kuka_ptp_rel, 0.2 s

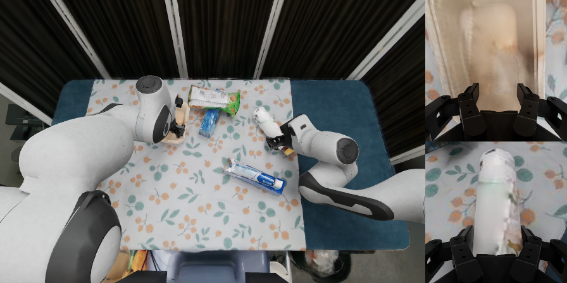R joints -58 52 39 -122 -73 183 -40, 607 -275 30, 48 32 -82, 55 -83 -1, 61. L joints -13 36 3 -111 -3 146 -38, 611 143 31, 0 1 -100, -25 -97 0, 54. Camera 260 -34 864, 36 1 -93, 1 -100 -1

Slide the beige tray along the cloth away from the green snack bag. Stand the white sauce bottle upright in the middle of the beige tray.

R: PTP_REL {A1 -0.29, A2 0.31, A3 0.29, A4 0.12, A5 -0.22, A6 -0.17, A7 -0.14}
R: GRIP(20.7)
L: PTP_REL {A1 -2.70, A2 -4.47, A3 1.46, A4 -8.35, A5 -1.41, A6 3.38, A7 -6.96}
L: GRIP(54.4)
